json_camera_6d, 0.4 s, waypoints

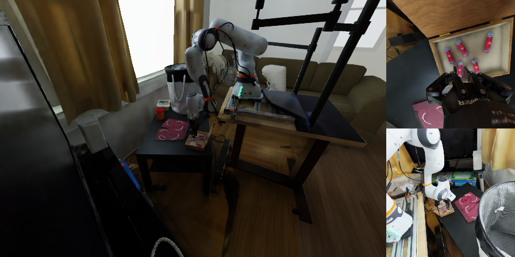R 15 58 1214, 8 85 52, -50 48 -72, 28. Camera 744, 0 -83 -55
{"arm": {"position": [0.015, 0.058, 1.214], "rotation": [0.861, 0.204, -0.466, -0.503, 0.482, -0.717], "gripper": 0.028}}

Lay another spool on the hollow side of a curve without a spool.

{"arm": {"position": [0.014, 0.058, 1.214], "rotation": [0.860, 0.206, -0.466, -0.504, 0.483, -0.717], "gripper": 0.000}}
